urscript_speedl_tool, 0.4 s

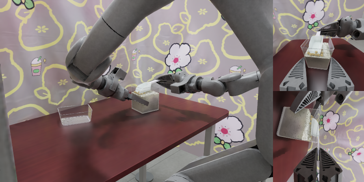R 112 302 1272, -69 9 72, -16 -99 -4, 6. L 8 385 1194, 65 50 57, 65 0 -76, 106. Camera 438, 0 27 96, 100 0 0

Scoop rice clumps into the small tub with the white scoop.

speedl(in_tool([0.003, 0.000, 0.000, 0.01, -0.02, -0.08]), a=5) # right
rq_move(255) # right
speedl(in_tool([0.000, 0.000, 0.000, 0.00, 0.00, 0.00]), a=5) # left
rq_move(116) # left
